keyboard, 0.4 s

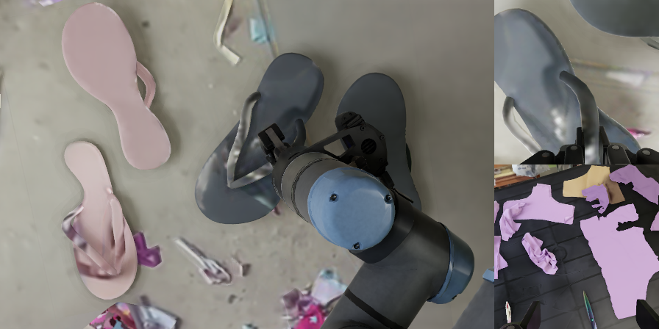R 1146 -64 -124, 0 86 51, 100 1 -2, 88. L 155 978 -122, -8 100 3, 53 7 -84, 16. Camera 368, 11 99 -13, 99 -11 0

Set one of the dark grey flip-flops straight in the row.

L> d2 f1 w75 i3 e27 j1 x16
